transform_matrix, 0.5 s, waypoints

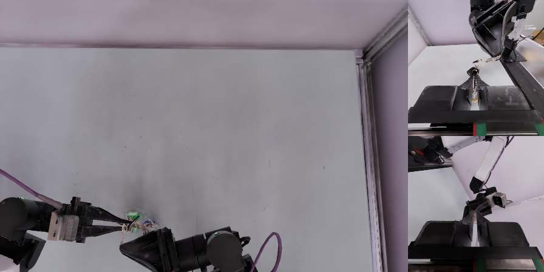R 258 -3 252, -28 96 0, 41 12 90, 7. L 305 18 194, -10 -100 0, -100 10 1, 7. Camera 322 -140 1016, 20 0 -98, 2 -100 0
right matrix: -0.869 0.408 -0.281 0.258 -0.254 0.122 0.960 -0.003 0.426 0.905 -0.002 0.252; gripper: 0.007
left matrix: 0.013 -0.995 -0.096 0.305 0.002 0.096 -0.995 0.018 1.000 0.013 0.003 0.194; gripper: 0.007

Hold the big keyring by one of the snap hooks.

right matrix: -0.869 0.408 -0.281 0.258 -0.254 0.121 0.960 -0.003 0.426 0.905 -0.002 0.252; gripper: 0.000
left matrix: 0.015 -0.995 -0.096 0.306 0.001 0.096 -0.995 0.018 1.000 0.015 0.003 0.196; gripper: 0.001
